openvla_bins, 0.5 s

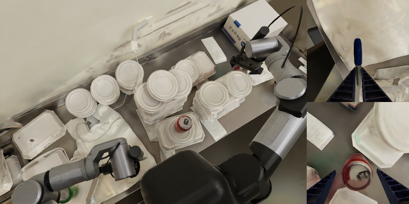R 462 -171 1066, 13 9 99, 89 42 -15, 91. L -88 265 897, 1 33 94, -29 -90 32, 13. Camera 1059, 0 -33 -94

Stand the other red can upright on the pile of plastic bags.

128 131 139 128 129 129 133 128 128 128 128 128 128 11
